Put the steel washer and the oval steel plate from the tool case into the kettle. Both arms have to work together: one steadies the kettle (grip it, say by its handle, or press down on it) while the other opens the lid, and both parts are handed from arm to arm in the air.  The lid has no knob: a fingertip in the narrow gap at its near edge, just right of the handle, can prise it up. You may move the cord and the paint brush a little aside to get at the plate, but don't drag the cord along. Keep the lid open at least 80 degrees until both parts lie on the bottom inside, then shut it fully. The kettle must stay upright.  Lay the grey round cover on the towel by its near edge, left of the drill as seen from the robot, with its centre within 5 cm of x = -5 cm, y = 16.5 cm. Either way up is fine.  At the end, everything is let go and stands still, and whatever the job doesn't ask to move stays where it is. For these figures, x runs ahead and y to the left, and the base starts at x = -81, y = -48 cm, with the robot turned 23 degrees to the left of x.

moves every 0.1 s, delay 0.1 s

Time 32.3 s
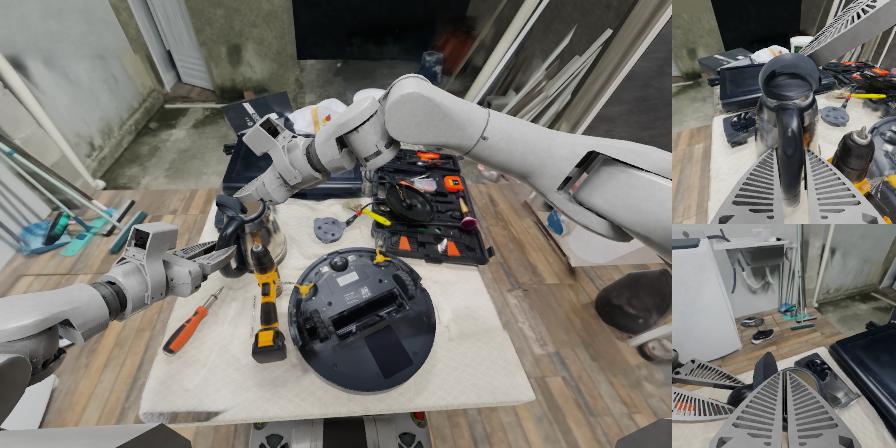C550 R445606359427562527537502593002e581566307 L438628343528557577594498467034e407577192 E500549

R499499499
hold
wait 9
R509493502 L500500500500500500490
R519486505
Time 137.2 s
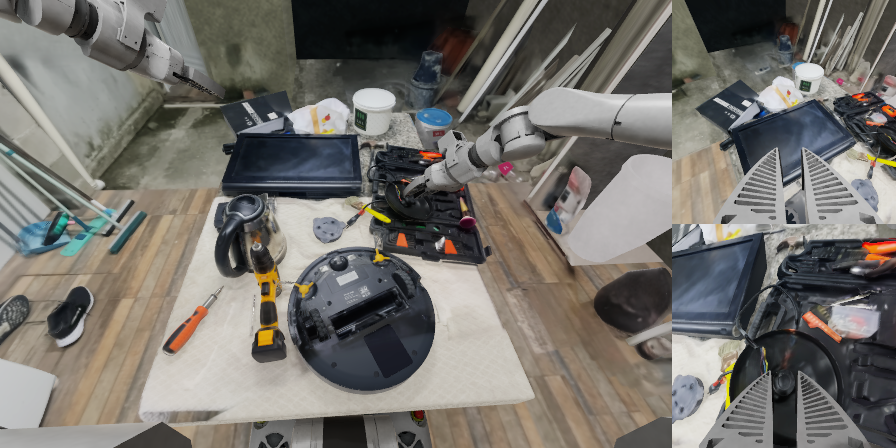C548 R560640403466585540594531515030e617539297 L436566411534568565589499455027e383508276 E500550

R501497499
R502493498
R502486497
R503481496
R503482497
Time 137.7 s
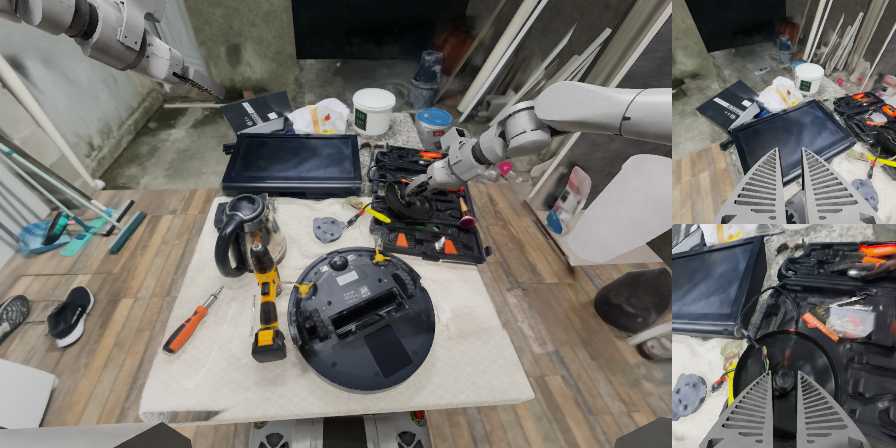C548 R561636402466585540594531515030e618538296 L436566411534568565589499455027e383508276 E500550

R502487497
R501493499
R500497500
hold
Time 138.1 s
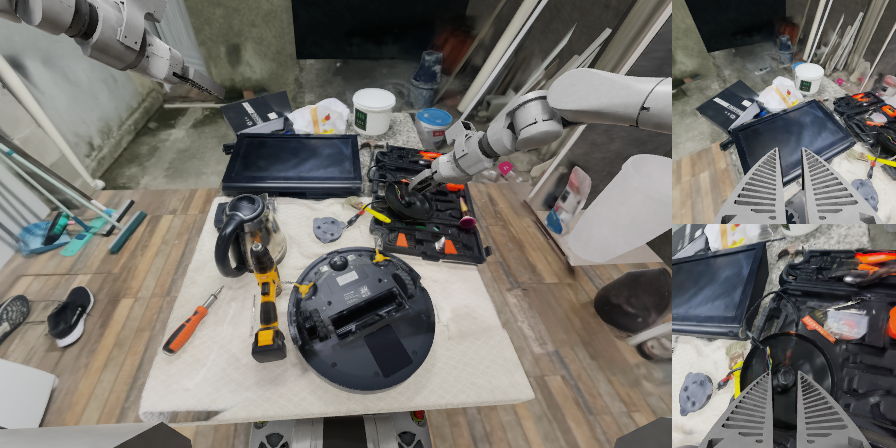C548 R562633401466585540594531515030e619536294 L436566411534568565589499455027e383508276 E500550

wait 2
R499492499
R500485498
R497481497501496498505
R494481496502493497505
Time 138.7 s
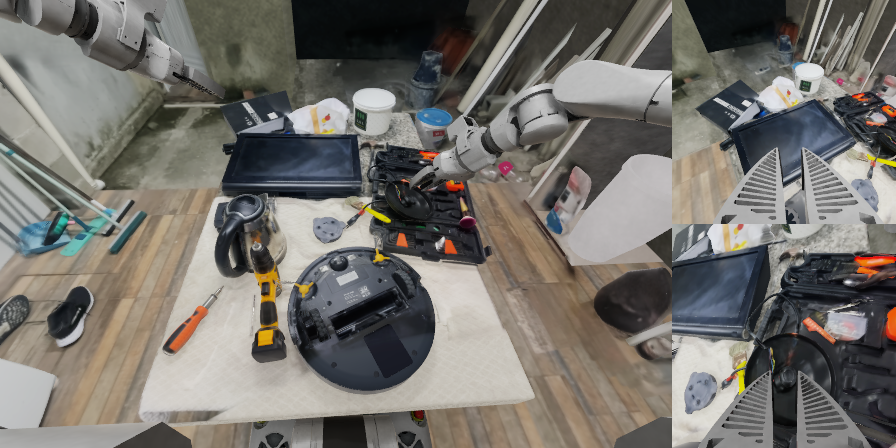C548 R561628400466585540594530517031e620534294 L436566411534568565589499455027e383508276 E500550

R488484495503488495513
R484488494503484494511
R477491492504481493515
R475494491504479492510
